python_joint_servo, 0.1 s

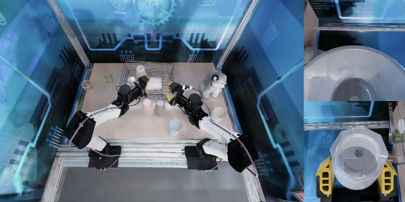R joints 29 63 29 33 -16 90, 303 -83 269, 71 71 -1, -1 0 -100, 92. L joints -34 84 43 40 12 -91, 356 21 262, 69 -72 -3, 2 -2 100, 82. Camera -170 1 957, 50 1 -87, 1 -100 0
right.servo_j([0.508, 1.103, 0.513, 0.579, -0.275, 1.572])
right.gripper.move(0.092)
left.servo_j([-0.590, 1.467, 0.744, 0.703, 0.214, -1.582])
left.gripper.move(0.082)

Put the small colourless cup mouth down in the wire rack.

right.servo_j([0.511, 1.102, 0.511, 0.582, -0.269, 1.571])
right.gripper.move(0.093)
left.servo_j([-0.587, 1.459, 0.738, 0.718, 0.209, -1.574])
left.gripper.move(0.071)
